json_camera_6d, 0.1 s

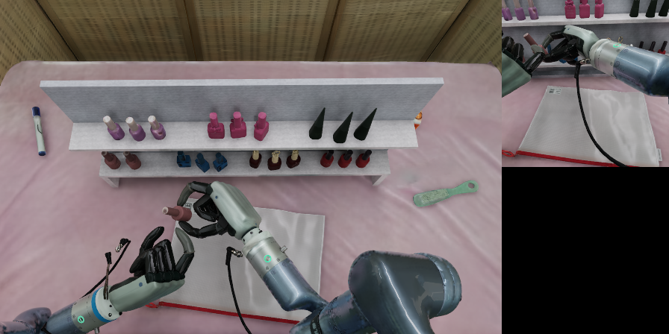R -126 86 677, -99 9 -14, -13 -94 31, 25, tips -28 95 113, -47 121 134, -43 80 86, -55 81 70, -70 83 57. L -141 108 638, 25 -81 53, 91 1 -42, 27, tips 5 93 118, 22 121 139, 25 80 89, 38 82 73, 54 83 61. Camera 857, 0 -36 -93
{"right": {"position": [-0.126, 0.086, 0.677], "rotation": [0.108, -0.324, -0.940, -0.134, -0.941, 0.310], "gripper": 0.025, "thumb": [-0.028, 0.095, 0.113], "index": [-0.047, 0.121, 0.134], "middle": [-0.043, 0.080, 0.086], "ring": [-0.055, 0.081, 0.070], "little": [-0.070, 0.083, 0.057]}, "left": {"position": [-0.141, 0.108, 0.638], "rotation": [-0.332, -0.591, -0.735, 0.908, 0.010, -0.418], "gripper": 0.027, "thumb": [0.005, 0.093, 0.118], "index": [0.022, 0.121, 0.139], "middle": [0.025, 0.080, 0.089], "ring": [0.038, 0.082, 0.073], "little": [0.054, 0.083, 0.061]}}

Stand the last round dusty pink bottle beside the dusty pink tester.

{"right": {"position": [-0.126, 0.086, 0.676], "rotation": [0.108, -0.323, -0.940, -0.133, -0.942, 0.309], "gripper": 0.000, "thumb": [-0.028, 0.095, 0.113], "index": [-0.047, 0.121, 0.134], "middle": [-0.043, 0.080, 0.086], "ring": [-0.055, 0.081, 0.070], "little": [-0.070, 0.083, 0.057]}, "left": {"position": [-0.138, 0.095, 0.642], "rotation": [-0.295, -0.533, -0.793, 0.932, 0.024, -0.362], "gripper": 0.033, "thumb": [0.005, 0.093, 0.118], "index": [0.022, 0.120, 0.139], "middle": [0.025, 0.080, 0.089], "ring": [0.038, 0.082, 0.073], "little": [0.054, 0.083, 0.061]}}
